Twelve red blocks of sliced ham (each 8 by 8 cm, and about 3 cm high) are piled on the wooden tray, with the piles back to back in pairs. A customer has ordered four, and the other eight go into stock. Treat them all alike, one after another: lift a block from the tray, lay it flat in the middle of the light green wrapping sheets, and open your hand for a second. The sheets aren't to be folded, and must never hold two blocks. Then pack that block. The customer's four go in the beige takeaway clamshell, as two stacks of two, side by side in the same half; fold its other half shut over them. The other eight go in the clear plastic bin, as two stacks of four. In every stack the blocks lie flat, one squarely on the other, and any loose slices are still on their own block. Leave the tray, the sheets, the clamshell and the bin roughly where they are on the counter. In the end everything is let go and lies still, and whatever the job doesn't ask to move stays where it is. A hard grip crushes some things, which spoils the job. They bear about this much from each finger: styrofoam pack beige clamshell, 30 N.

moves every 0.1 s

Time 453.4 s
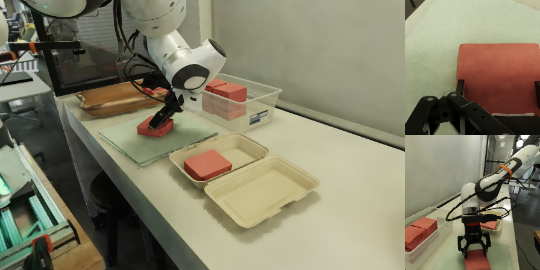C527 R456602458439576524537500593078e457484351

R500498499
R500498498
R500499498
R500499498
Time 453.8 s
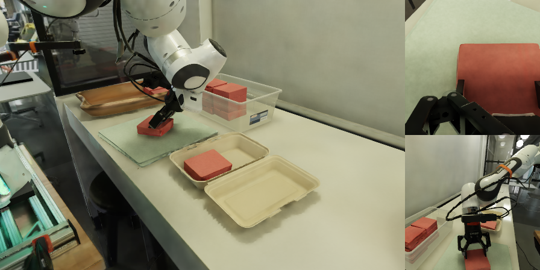C527 R456601458439575525538500593078e457484351

hold
hold
hold
hold
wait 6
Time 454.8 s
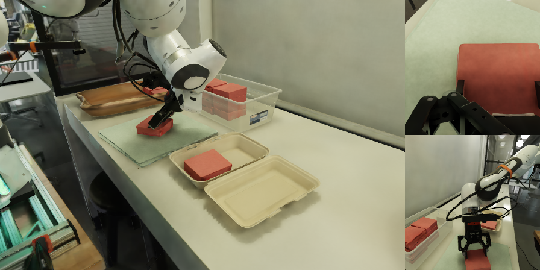C527 R456601458439575525538500593078e457484351

R501500499500500500514
R501499499500500500511
R501499499500500500511
R500500499500500500505
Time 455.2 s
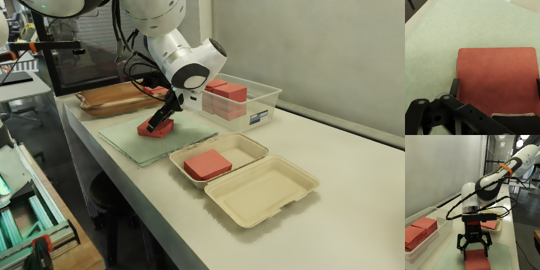C527 R456601458439575525538500592089e457483350

R500502498498499496500
R500503499497499492500
R501504499494500486500
R503505500492500481500
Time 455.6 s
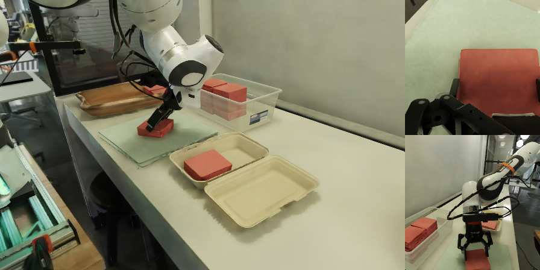C527 R456600457443578524537499593089e456480352

R503506500490500477500
R504506500489500475500
R505507499489501474500
R507507498489501474500
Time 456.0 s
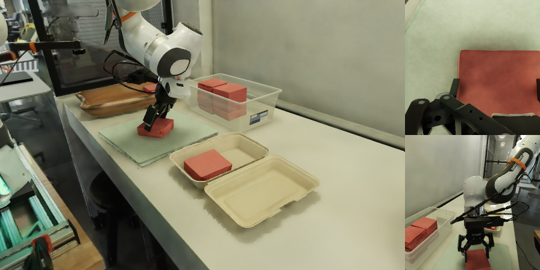C527 R455601458459590516537500593089e452469359

R508507497489501474500
R509505498489501474500
R509504500490501474500
R508503501491501474500
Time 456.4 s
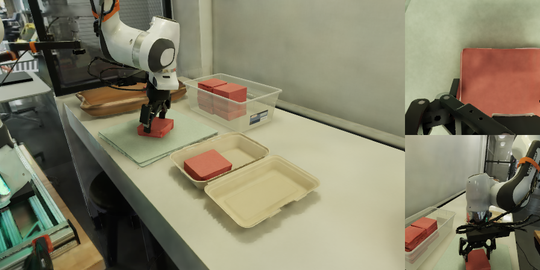C527 R456603456477597507537502593089e446460369

R508501502493501477500
R507500503495500481500
R506499503498500487500
R505500504500500492500
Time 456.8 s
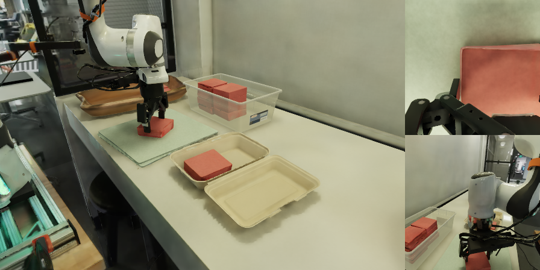C527 R457603456495600499537503593089e439453380

R503501504501501495500
R502503505502501497500
R501503506502500497500
R500504506502500497500
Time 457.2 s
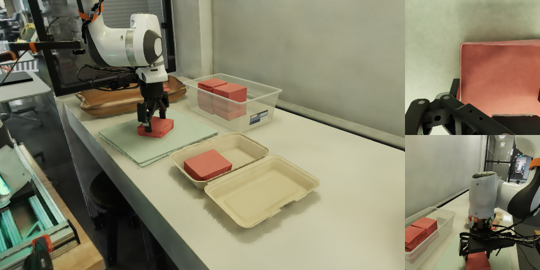C527 R458603455499600499538502593089e438452381

R499503506502500498460
R498503505501500499460
R499501503501500500460
R500502501500500500460
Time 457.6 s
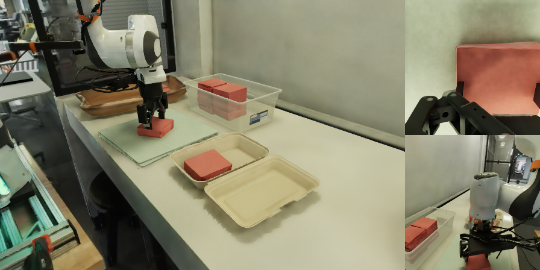C527 R458603456500600500538500593078e438452382

R500502501500500500460
R500502501500500500460
R501491499
R502480498
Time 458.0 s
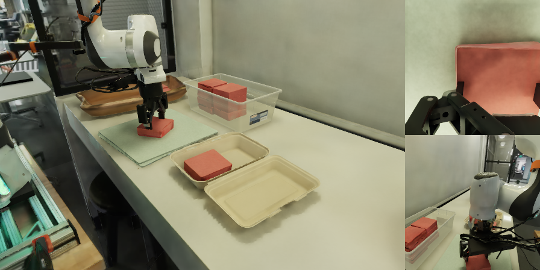C527 R458603457501600500538500593078e437451382

R508470489500496501490
R513461480500492501490
R521464466499487500490
R525471456498484500490
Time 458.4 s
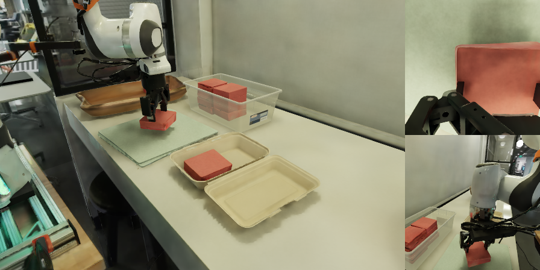C527 R463595453501600502531498595078e433447376

R525481452497481500490
R524487452497480501490
R524490454498480502490
R524491457498480502490
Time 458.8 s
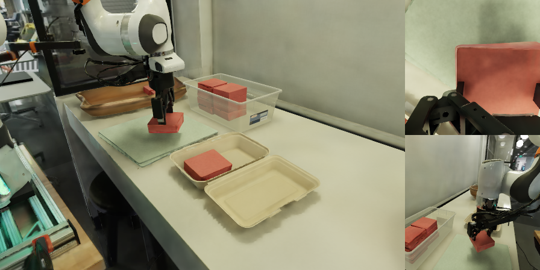C527 R471592440501600501513499599078e430444368

R525491458498479502490
R525491459498479502490
R525491460499479502490
R526491460499479502490
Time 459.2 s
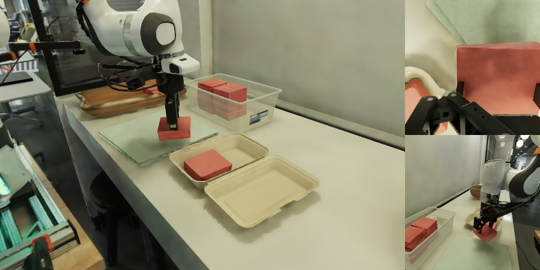C527 R479591427501600500494500600078e428444361

R527491461500479502490
R528492462500479502490
R530492463500479502490
R531492464500478502490
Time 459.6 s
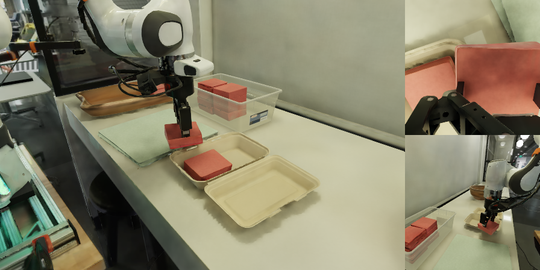C527 R486590414501600499475501597078e427444355

R532492466501479501490
R530493469501480501490
R526493476502484502490
R522494481502486502490
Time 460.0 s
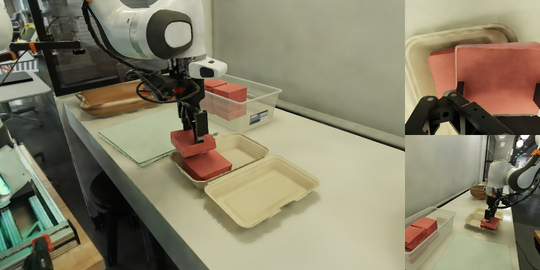C527 R493590404501600499459502591078e426446349

R520494486502488502490
R519494488501490501490
R517493489501492501490
R515493491501493501490
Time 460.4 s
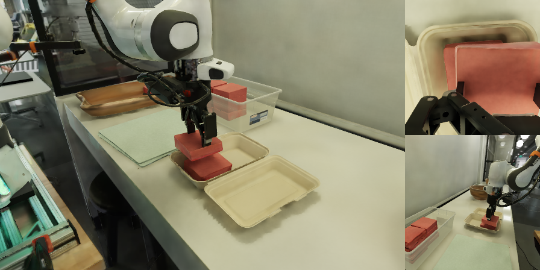C527 R496590400501600499452501588078e427447346

R514494491501494501490
R513495492501495501490
R513495492501495502490
R513496491501495502490
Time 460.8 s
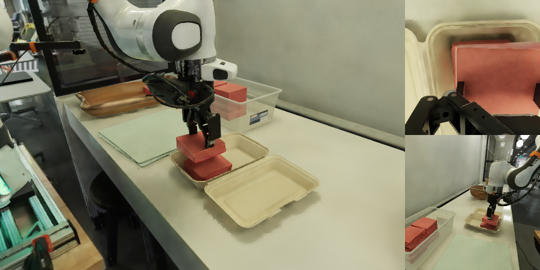C527 R497590398501600499449501586078e427448344

R513496492501496501490
R511496494501497501490
R510496496501497501490
R509496497501497501490
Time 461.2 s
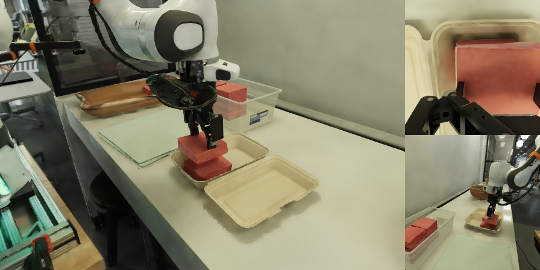C527 R498590397501600499448501585078e427448343

R508496497501497501490
R508495497
R507496498
R505496500
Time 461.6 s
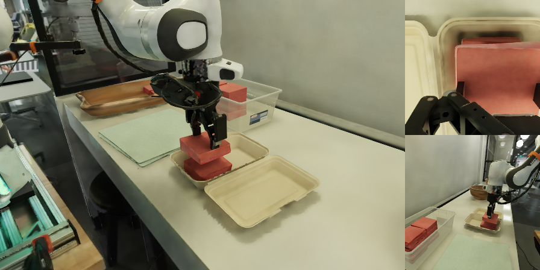C527 R500589396500600499446501584078e428449342

R502498501
R500499502
R499499502
R498499501
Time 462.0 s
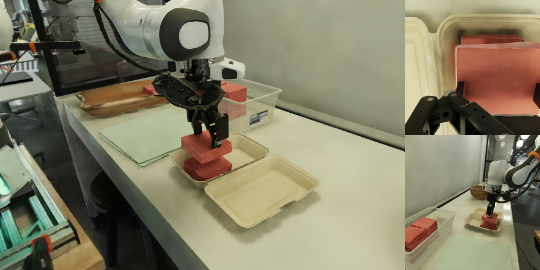C527 R501589396500600501446499584078e428450340

R499499500
hold
R499500498
R499500498
R499500498
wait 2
R499506499
R500511499
R500513499
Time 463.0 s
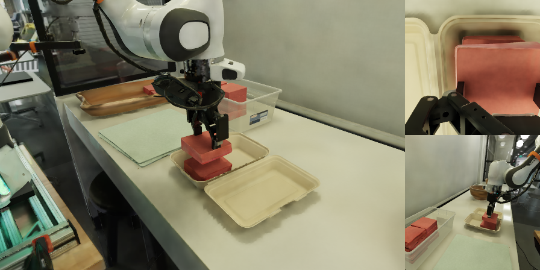C527 R501590395500600500445500584078e428450340

R500515501
R500515505
R501515507
R502514508
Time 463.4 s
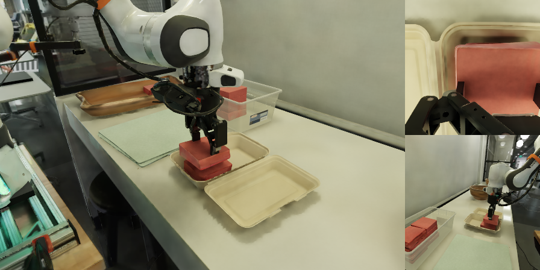C527 R499593394499600498445501583078e429451340

R503513508
R503513508502502499490
R504511508502502498490
R505508508502502498490
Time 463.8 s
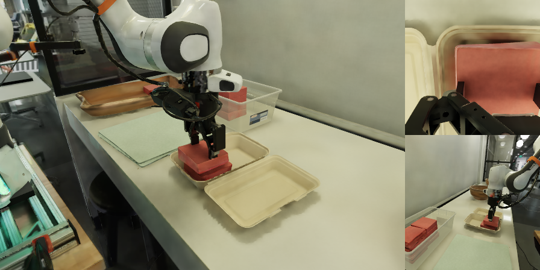C527 R498595394498600498445501584078e431453340

R506506508502501498490
R506505508
R506504508
R506504508
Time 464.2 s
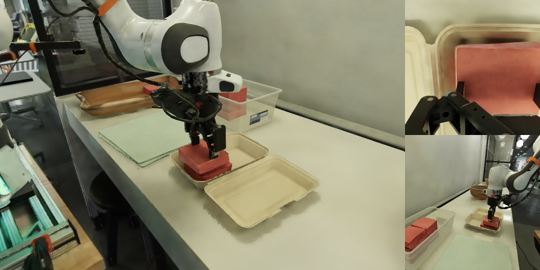C527 R499596395499600499445501584078e431453340

R505504506
R503503504
R502502502
hold
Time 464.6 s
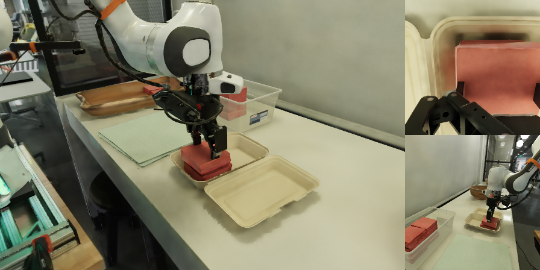C527 R500596396500600500446500584078e432454340

hold
hold
hold
hold
R499499499500500500514
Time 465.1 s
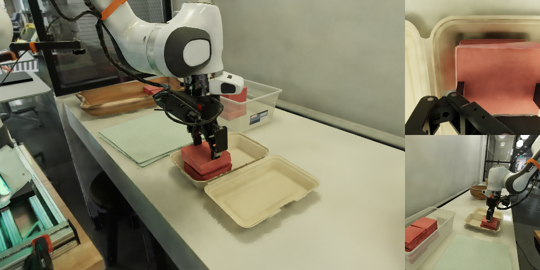C527 R500597396500600500446500584078e433454340

R499499499500500500511
R499499499500500500511
R499499499500500500505
R498499499
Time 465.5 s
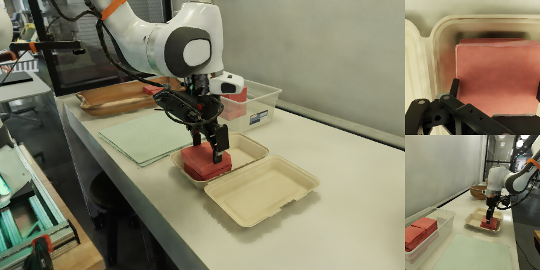C527 R500597396500600500446500584089e432454340

R498499499
R498488499
R498477500
R497464501500502501500
R493455499499504503500
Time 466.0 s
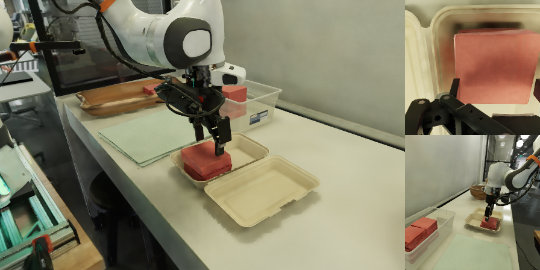C527 R502592398502600502447499585089e431453339

R487454504498505504500
R483456510497506504500
R478466520497508505500
R475475527497510506500
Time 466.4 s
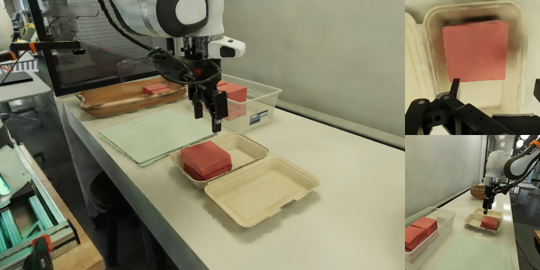C527 R501579403501600503453497588089e423446342

R474486533498514506500
R475493537498516507500
R476497540499517507500
R477499542499518507500
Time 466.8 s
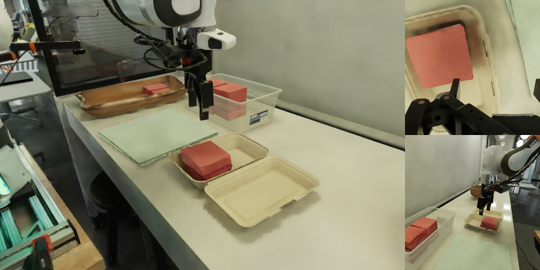C527 R495575417496600504468495595089e424444348

R480499542499519507500
R482499541498519507500
R484498541498519507500
R484498542499519507500
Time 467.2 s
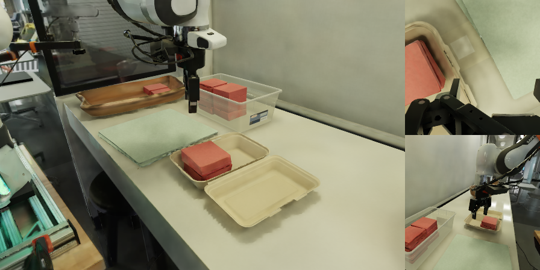C527 R489575431493600506486493599089e427444354

R484498543499519508500
R484499543499519508500
R484499544500519508500
R483500545500519508500
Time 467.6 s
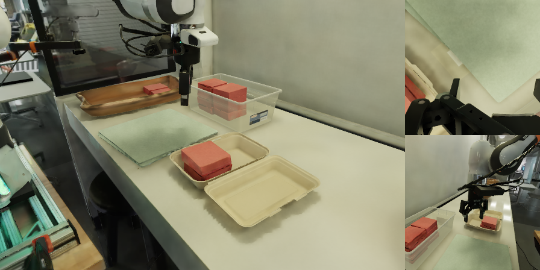C527 R485575444490599508505492600089e430445360

R483500546501519509500
R483501547501520509500
R483502548502520509500
R482502549502519509500
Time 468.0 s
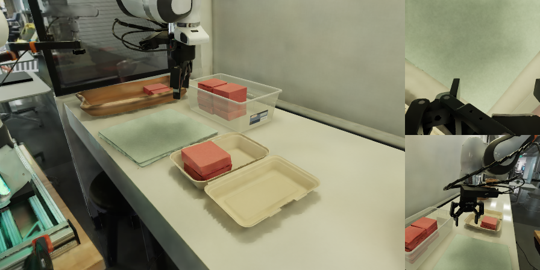C527 R481574457488599511525493597089e433446366

R482503550502519509500
R483503551502519508500
R483503551503520508500
R483503551503520508500
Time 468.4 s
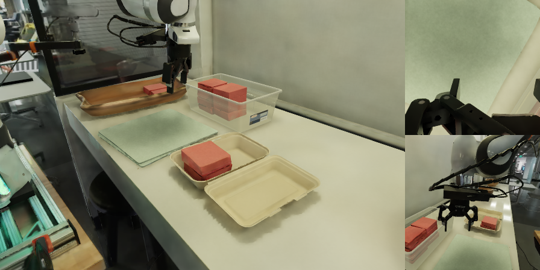C527 R476574471486598515543492590089e436449372

R483503551502520509500
R483503550502519509500
R483504551502519509500
R483504551502519509500
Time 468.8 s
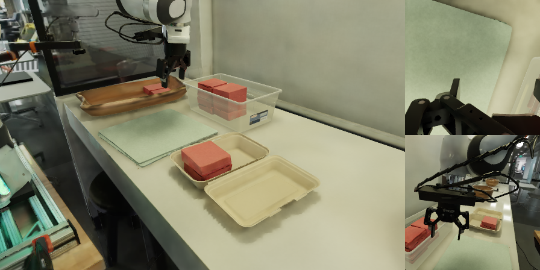C527 R472574485484597519559493580089e438451379

R483505551502520508500
R483505551502520508500
R483505551502519508500
R483505551502517508500
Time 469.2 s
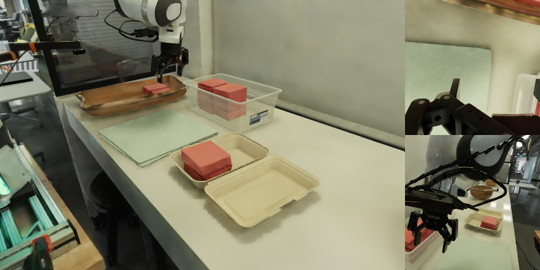C527 R468574498485596524572494569089e439454386

R484505551502516508500
R484506550501515508500
R484506550501512507500
R484506551501510506500
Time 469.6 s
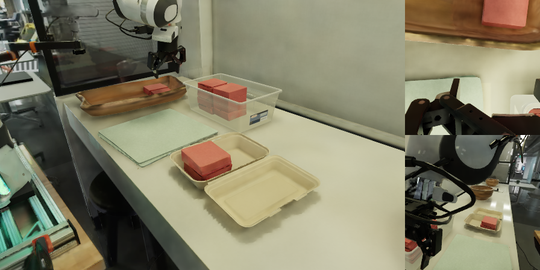C527 R463573512485595527581496559089e439457394

R484507551501508506500
R484507551500506505500
R484508551500504505500
R485509549499503504500
